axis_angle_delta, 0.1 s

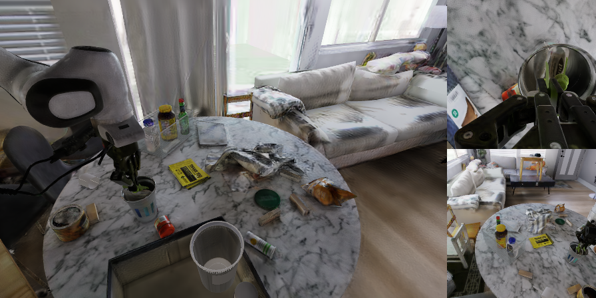R 435 -69 149, -4 -2 -100, 83 55 -5, 10. Camera 232 -521 576, 66 48 -58, 59 -81 0

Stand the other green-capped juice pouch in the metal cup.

position: 0.0 0.0 0.0; rotation: -0.71 -0.69 0.16 0.1; gripper: 0.0
